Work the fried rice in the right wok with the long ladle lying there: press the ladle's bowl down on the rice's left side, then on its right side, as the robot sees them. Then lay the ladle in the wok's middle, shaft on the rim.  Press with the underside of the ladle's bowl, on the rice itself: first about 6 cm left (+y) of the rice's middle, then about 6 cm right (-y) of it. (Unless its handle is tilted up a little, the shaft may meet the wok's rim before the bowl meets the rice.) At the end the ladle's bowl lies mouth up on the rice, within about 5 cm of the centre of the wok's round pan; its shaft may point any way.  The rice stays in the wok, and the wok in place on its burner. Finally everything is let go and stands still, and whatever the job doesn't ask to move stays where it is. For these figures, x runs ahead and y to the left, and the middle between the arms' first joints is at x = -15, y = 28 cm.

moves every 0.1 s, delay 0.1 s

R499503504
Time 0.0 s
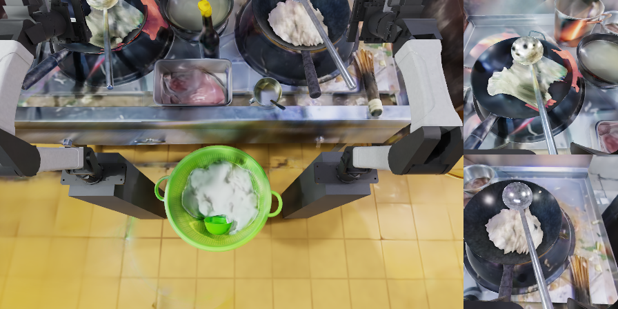C573 R590675399500565576600500500074 L391674398502564576600500497073

R498507508500499500500
R496516519500497500494
R495529527499495500494
R495534521496496500500
R494544518493494500496
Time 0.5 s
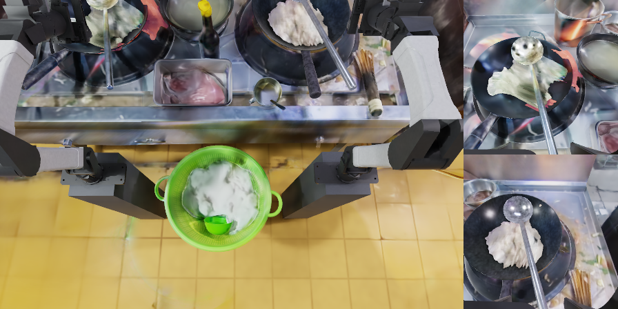C573 R590675408499559581600500501067 L391674398502564576600500497073

R492546521493493500495
R491548525494492499500
R490553524493492499496
R490553524493492499495
R489552524493491499500
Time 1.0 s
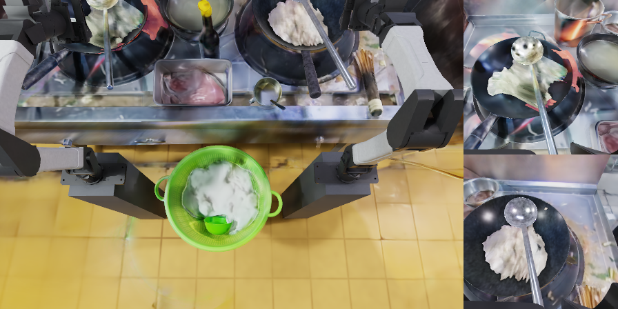C573 R588684421494557582600500507054 L391674398502564577600500497073

R488552524494491499496
R487550525495491499495
R487546524495491500500
R486545525495490500496
R486540529497490500494
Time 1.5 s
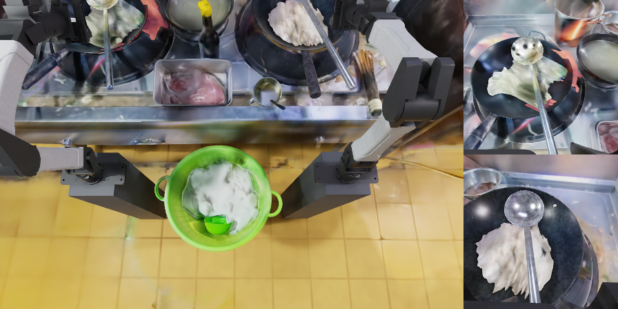C573 R585700432488560579599500514047 L391674398502564577600500497073

R487534530499491499500
R489526520499493499500
R490524515498493499500
R490523515499494499500
R491523516499494500500
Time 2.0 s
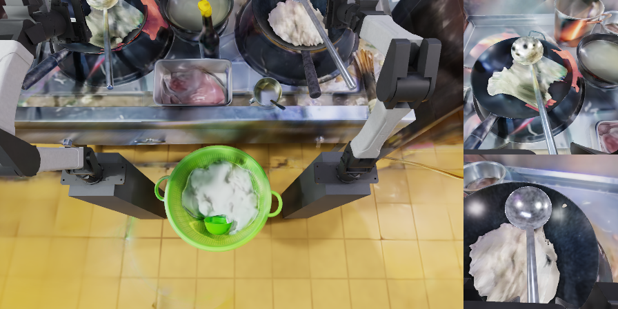C573 R583707442483558580598500520045 L391674398502564577600500497073

R491525512497494499500
R491524509497495499500
R492520508498495499500
R493517505498496500500
R493517505498496500500
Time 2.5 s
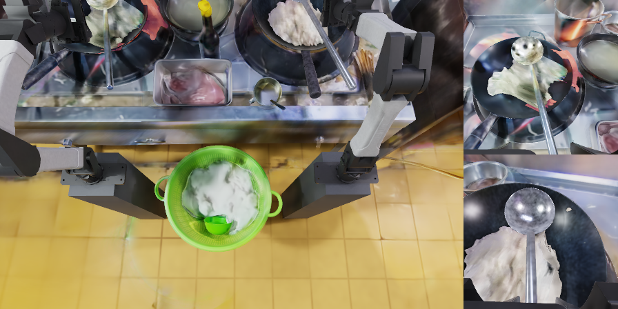C573 R582710446481557580597500523045 L391674398502564577600500497073

R493519505498496499500
R493521506497496499500
R493522505497496499500
R493519503497496499500
R494517501497496499500
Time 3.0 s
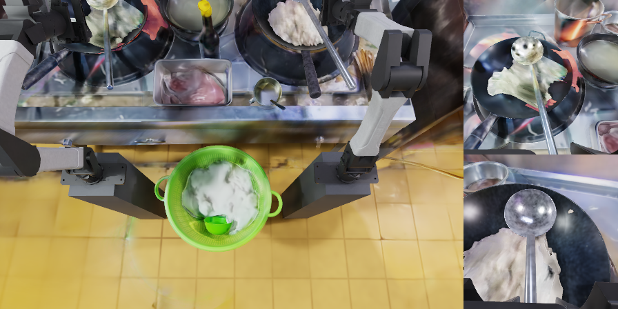C573 R581712448480557580597500524045 L391674398502564577600500497073

R494515501498497499500
R494515500497497500500
R494516499497497500500
R494516499497497500500
R495515498497498499500
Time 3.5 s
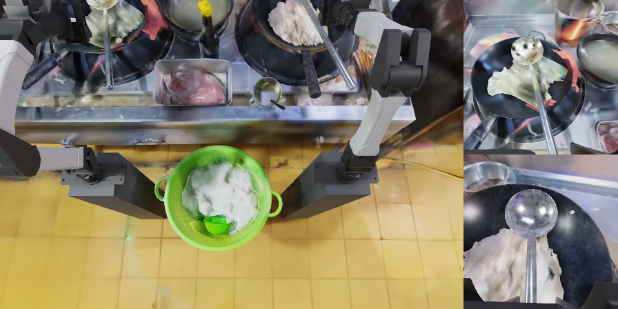C573 R581713448479558579597500525045 L391674398502564577600500497073

R497510499
R499504499
hold
hold
hold
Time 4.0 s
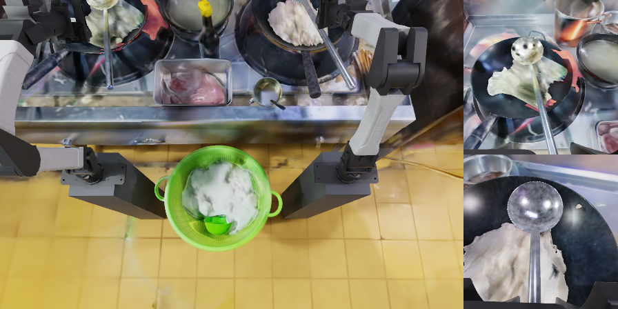C573 R580716448478559578596500527045 L391674398502564577600500497073

R499505502500499500500
R497510504
R495516505499497500500
R494518505499497500500
R494514506500496500500
R494508506501497500500
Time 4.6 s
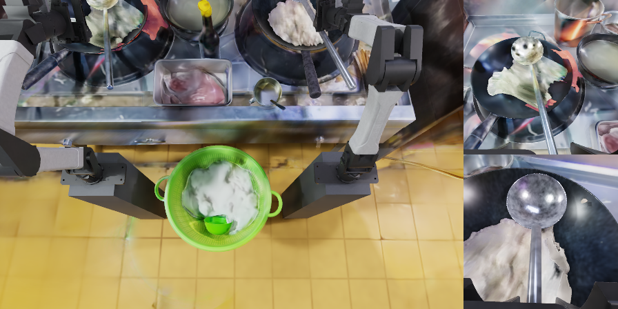C573 R579722449477560577596500529045 L391674398502564577600500497073

R495505506501497501500
R496502505
R496502505
R496504505501498500500
R496505505
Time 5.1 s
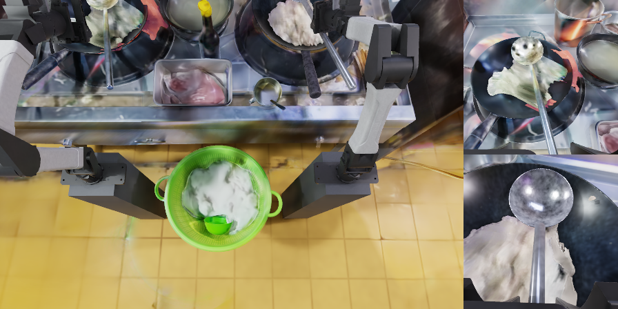C573 R578724451474559576595500532045 L391674398502564577600500497073

R496505504
R496503503
R497500503
R498498503
R499497503
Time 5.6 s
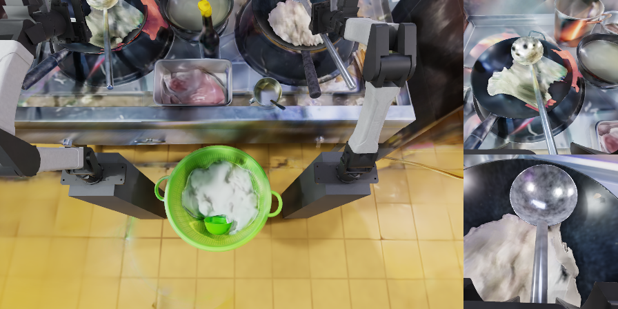C573 R577726451474560576595500533045 L391674398502564577600500497073

R499498503
R499498502501499500491
R499500501500499500491
hold
hold
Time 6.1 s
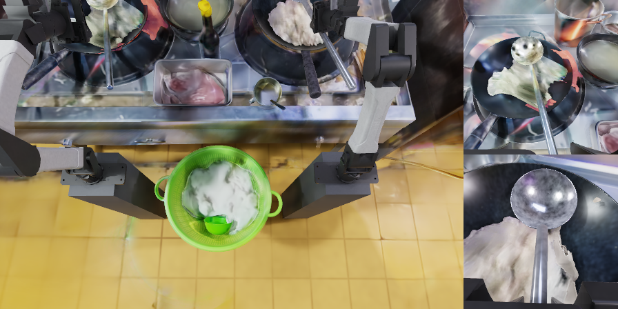C573 R577726452473559576594500533036 L391674398502564577600500497073

hold
hold
hold
R500501499499500500463
R500501499499500500463
R500500499500500500479
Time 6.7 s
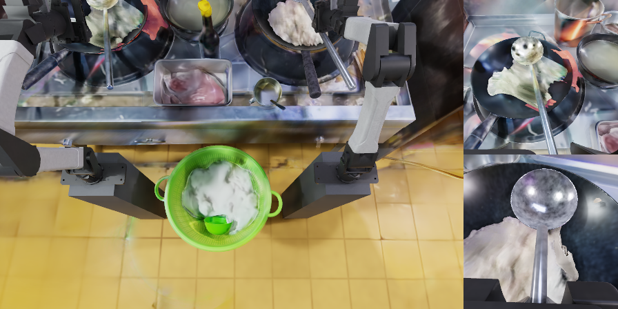C573 R577726452473559576594500533016 L391674398502564577600500497073

R500501499500500500484
R500501499500500500484
R500501499500500500484
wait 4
R500493502502500500490
R500485505503500500490
R499461511508500501490
R498436516513500501490
R496427509510499500490
R496429509511499500490
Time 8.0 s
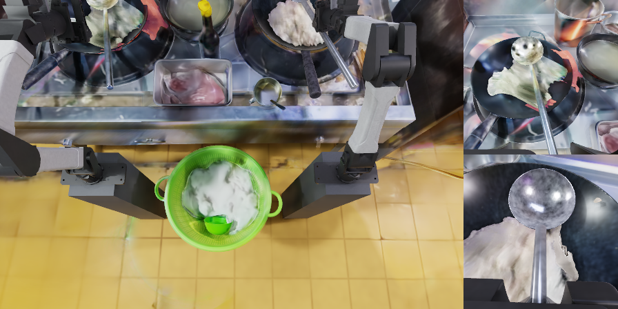C573 R576725452473561575594501534016 L391674399502564577600500497073

R494422504511497499490
R496429507512498500490
R494433496506494497490
R492435487501491495490
R489436479498487493490
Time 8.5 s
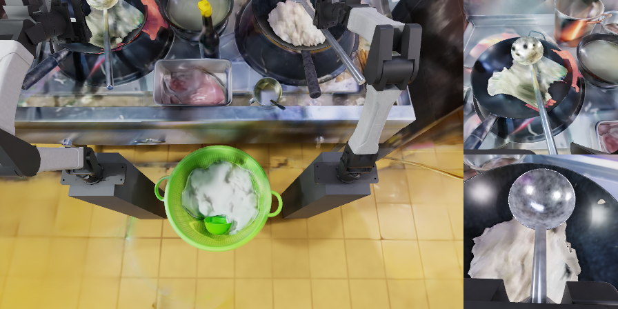C573 R575719444472570565593502538016 L391674399502564577600500497073

R487435482501486493490
R490440492506489495490
R492447494506490496490
R495451492504492497490
R496453492504493497490
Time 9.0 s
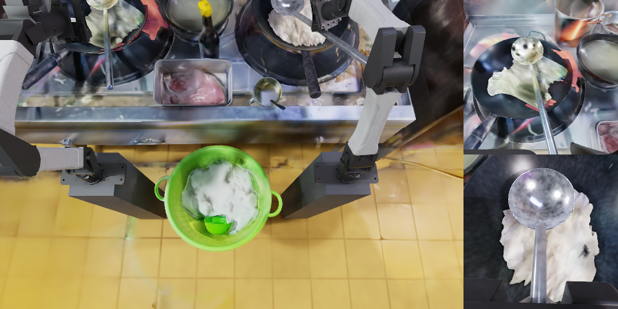C573 R571713435469581550586502550016 L391674399502564577600500497073

R497457494505494498490
R497461495505495498490
R498464495505496499490
R499466495505497499490
R499468495505497499490
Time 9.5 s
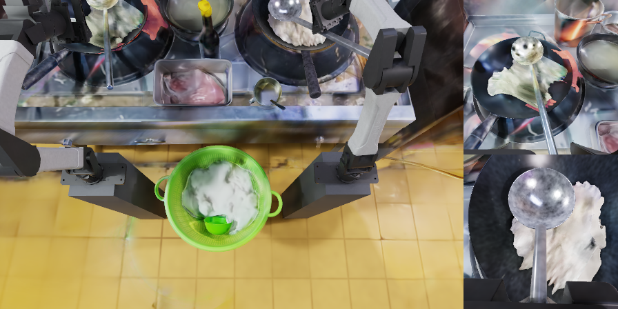C573 R571711431469585543584503555016 L391674399502564577600500497073

R500469495504497499490
R500471494503498499490
R500472496504498500490
R500473498505499500490
R500473499505499500490
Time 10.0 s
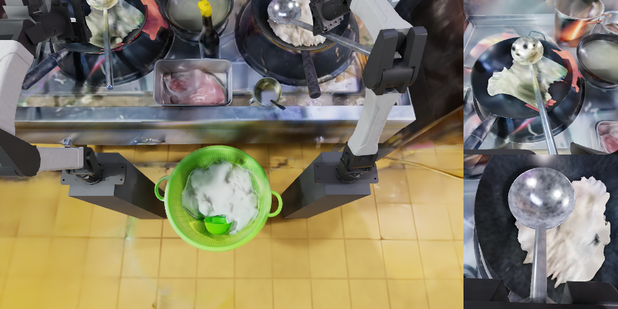C573 R571710429469586540582503556016 L391674399502564577600500497073

R500473499506499500490
R500473500506500500490
R500473500506500500490
R499475501506500501490
R500478504506500501490
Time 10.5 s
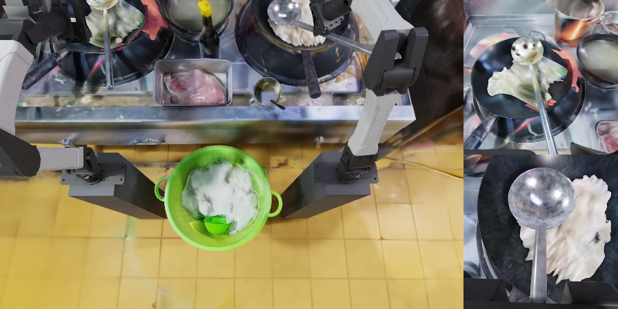C573 R571707427469586540582503557016 L391674399502564577600500497073

R500485504505500500490
R500492504
R500497504
R500499503
R500499503
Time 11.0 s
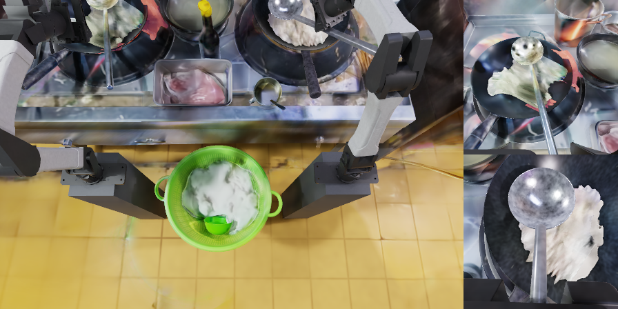C573 R571703428469585543582501557016 L391674399502564577600500497073

R500500502
hold
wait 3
R501505501
R501509500
R500516499
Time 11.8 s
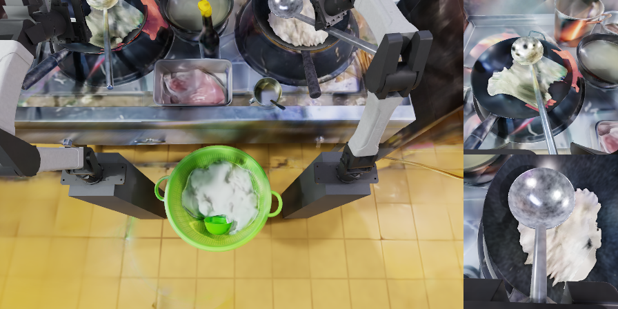C573 R571703430469583546582499557016 L391674399502564577600500497073

R501524495496500499490
R501529490494500499490
R501532488493500499490
R501532488493500499490
R502531488493500499490
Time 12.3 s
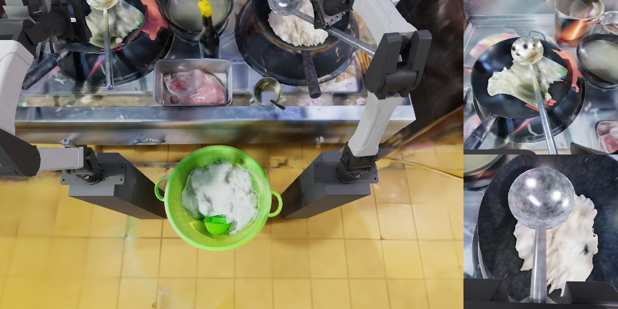C573 R570705431469582548582497557016 L391674399502564577600500497073

R502530488493500500490
R502530489493500500490
R502531488493500500490
R501531488493500500490
R502529487492500500490
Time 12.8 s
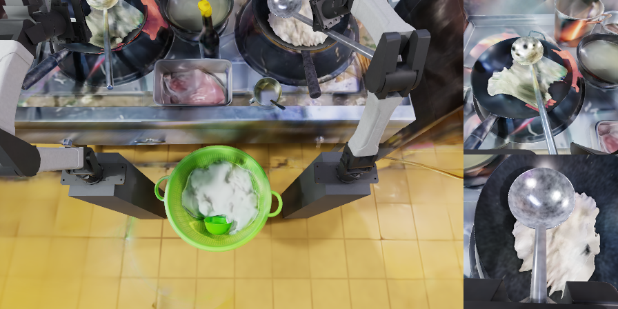C573 R570708431469581549582497557016 L391674399502564577600500497073

R502526488492500500490
R501525489492500500490
R501525489493500500490
R501525489493500500490
R501525489492500500490
R501522490493500500490
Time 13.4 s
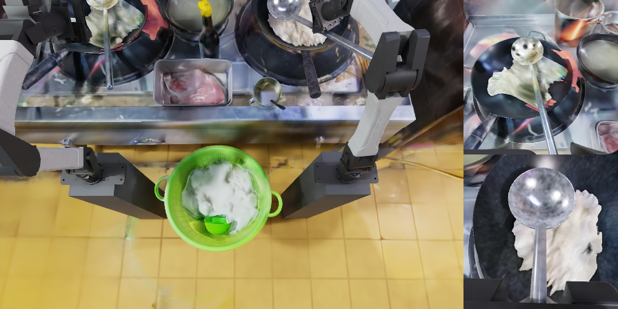C573 R571710430469582548582498557016 L391674399502564577600500497073

R501518492494500500490
R501515494495500500490
R501510496497500500490
R501508496
R501507497
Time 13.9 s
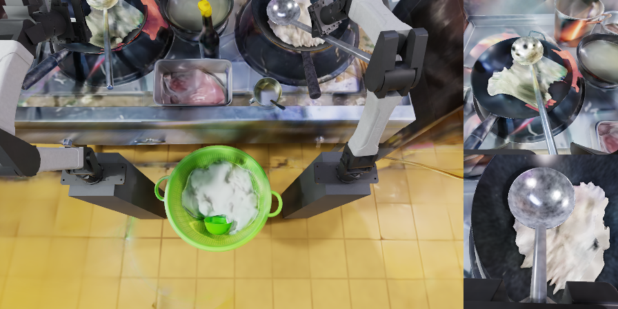C573 R570713429469584544582500558016 L391674399502564577600500497073

R501504499
R501503499
R501502499
R501502499
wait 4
R500503499
R500505499
R500506500
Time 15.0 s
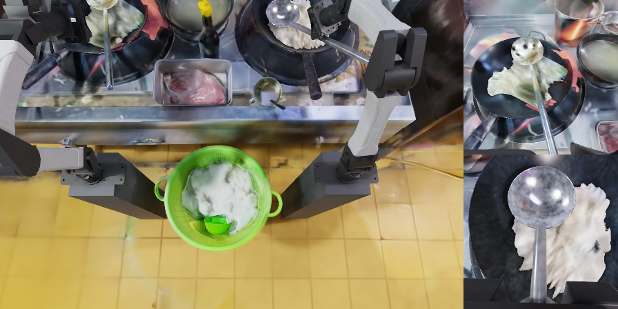C573 R570715428469584544582501558016 L391674399502564577600500497073

R501506501
R501504501
R500502502
R500501502
R500500503
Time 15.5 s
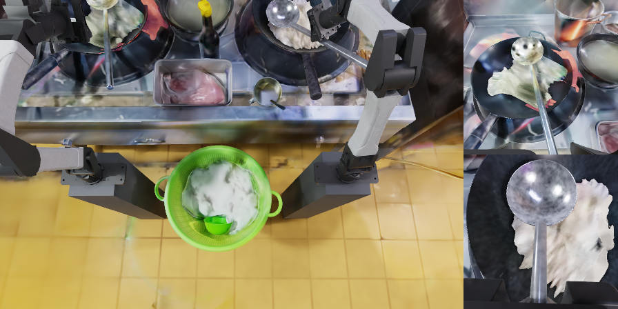C573 R571716428469585543582501557016 L391674399502564577600500497073

R500500503
R500500502
R500500502
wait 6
R500492505502501500490
R500485509504501500490
R503466519509502501490
R506448528514503501490
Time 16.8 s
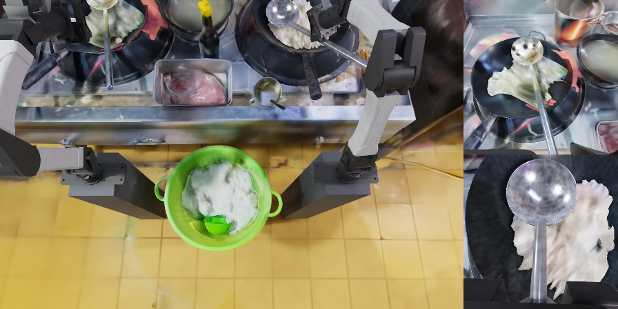C573 R571716428469584543582501558016 L391674399502564577600500497073

R519448522510505501490
R532454511505507500490
R540465501501508500490
R542470498501506499490
R540470499503502499490
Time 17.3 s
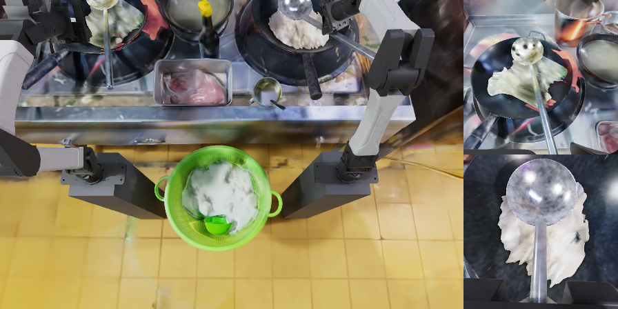C573 R582710428474587543587502550016 L391674399502564577600500497073

R535470501504500499490
R535473501504498499490
R535476501504497500490
R528479502504496500490
R517490503504494500490
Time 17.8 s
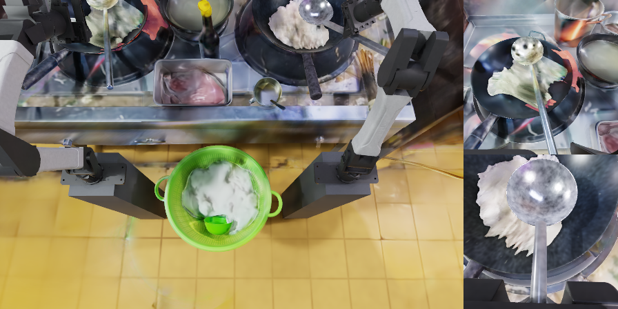C573 R599708424477590538588502547016 L391674399502564577600500497073

R506498503504492500490
R500503502504492501490
R497503501503493502490
R496504500502495502490
R495504500502496502490
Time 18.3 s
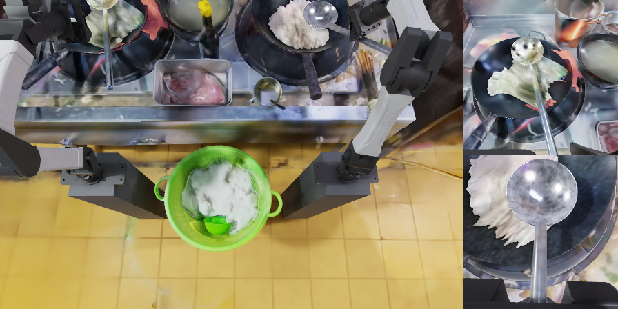C573 R602711424477589539585500552016 L391674399502564577600500497073

R495506499501497503490
R496506498501498502490
R496503498
R496503498
R496503498
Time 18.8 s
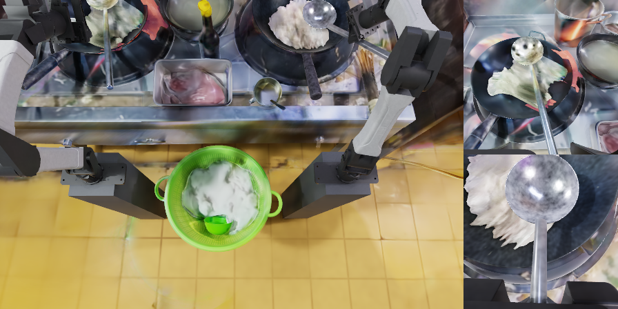C573 R602715424476589540585500553016 L391674399502564577600500497073

R496504498
R496503498
R496500498
R496498499
R496498499
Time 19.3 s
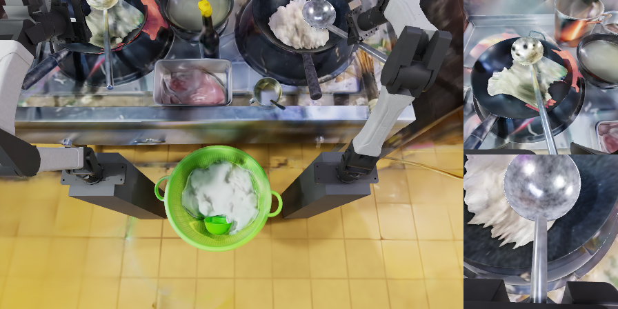C573 R602716424475588540585500553016 L391674399502564577600500497073

R496498499
R496498499
R496498499
R496498499
R497498499
R497498499
R498498499
R499498499
R499497499
R499497499
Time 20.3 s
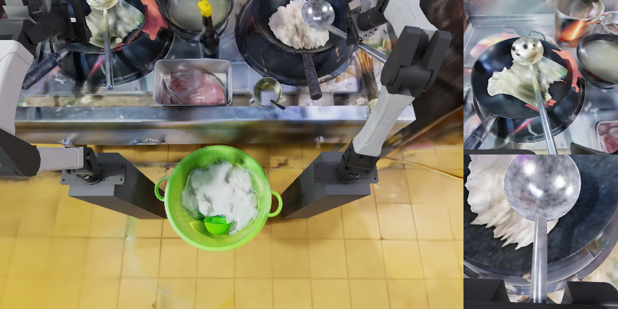C573 R601717424474588539584501554016 L391674399502564577600500497073

R500497500
R500497500
R500497500
R500497500
R500497500
R500497500
R501490505502500500490
R502483510505500499490
R499477512506499499490
R497471513507499498490
R487480519511497501490
R478492525516495504490
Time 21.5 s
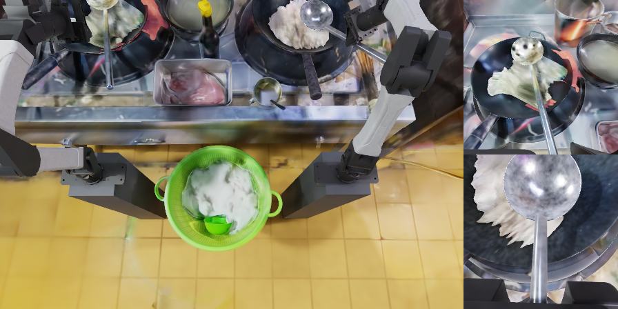C573 R599715423473589537583502556016 L391674399502564577600500497073

R480495523515496505490
R477499512510497508490
R479498513510498509490
R480495517511498510490
R483493514508499509490
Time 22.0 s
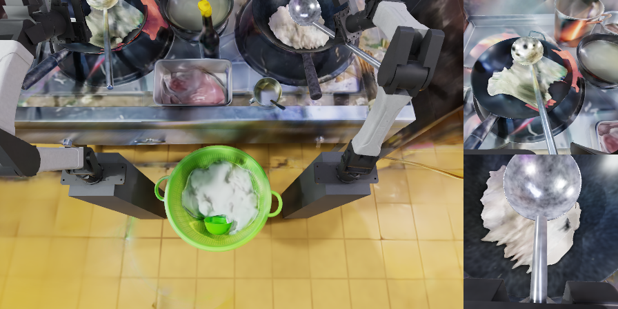C573 R591721429464581547579500562016 L391674399502564577600500497073

R488495511506500507490
R493499509505501505490
R497502507504502503490
R498503506503502503490
R499501507503502502490
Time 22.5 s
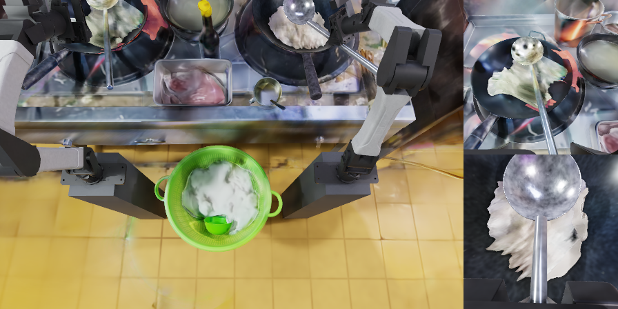C573 R588723430460578548578501563016 L391674399502564577600500497073

R499501508503502502490
R499502508503502502490
R499505508502502502490
R500504507502502502490
R500503507502502502490
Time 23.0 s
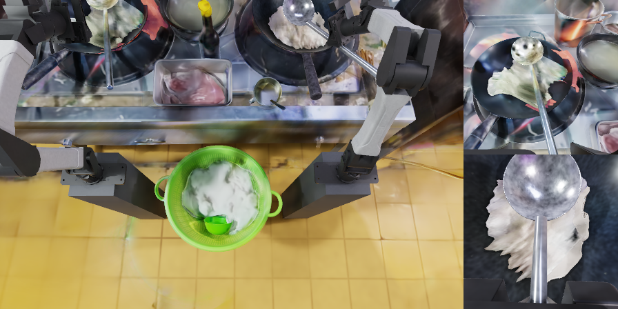C573 R587724430460577550578500563016 L391674399502564577600500497073

R500503507501502502490
R500502507501502502490
R500502507502502502490
R500502507502502502490
R500503505
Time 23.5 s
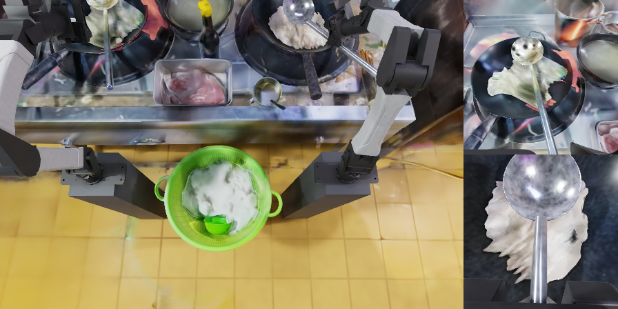C573 R587723432460576552578499563016 L391674399502564577600500497073

R500504501
R501504501
R501501502
hold
R501499501
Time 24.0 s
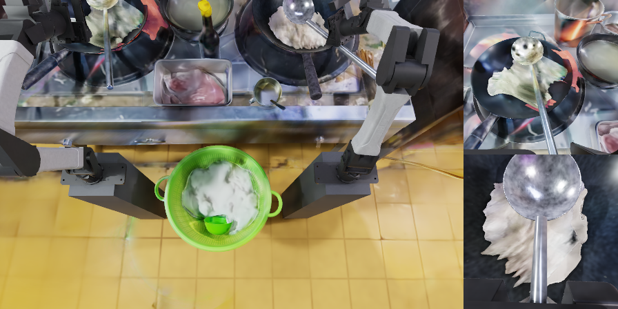C573 R587725432459576551579501562016 L391674399502564577600500497073

hold
hold
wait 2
R501499500500500500523
R501499500500500500523
R500499500500500500520
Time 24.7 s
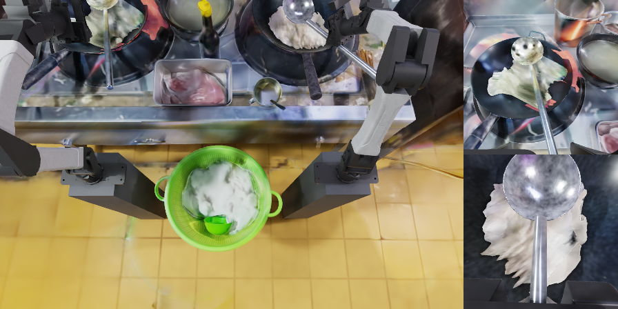C573 R587724432458575551578501562038 L391674399502564577600500497073

hold
R502500500
R502500500
R503493504502501499500
R503485509504501499500
R507465514508501498506
R510445519512502498506
R521436501510505498511
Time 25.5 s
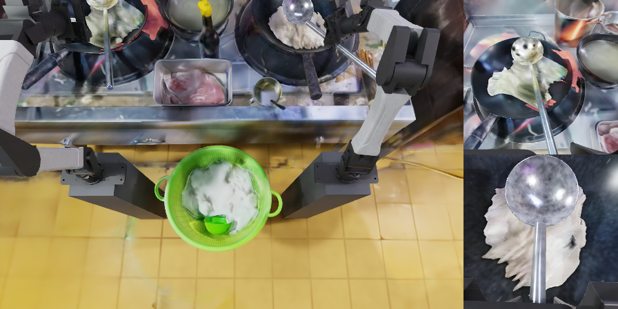C573 R587721434458574553578499562044 L391674399502564577600500497073

R533432481507508498507
R535437470505506500511
R529447467504502500507
R514468473502497501512
R503483482501494501507
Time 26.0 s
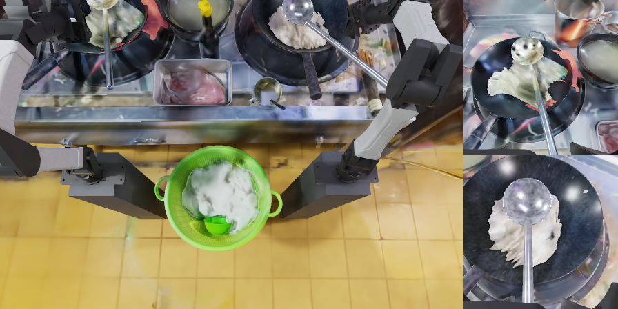C573 R599701424462572558583499555062 L391674399502564577600500497073

R498489488501494501500
R497489490502494500500
R499487491503495500500
R499488491502496500507
R498488491502496500507
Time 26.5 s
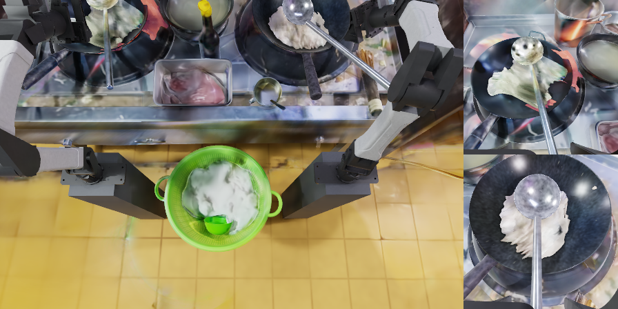C573 R598701420458573554580503560069 L391674399502564577600500497073

R498489494503496500500
R499488496503497499500
R500488497503498499500
R501488497503499499500
R501488498504499499500
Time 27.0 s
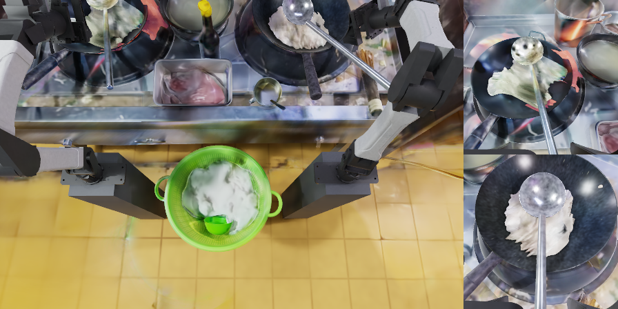C573 R597701419456573552579504561074 L391674399502564577600500497073

R501488498504499499500
R501490498503499499500
R500495498
hold
R500502499
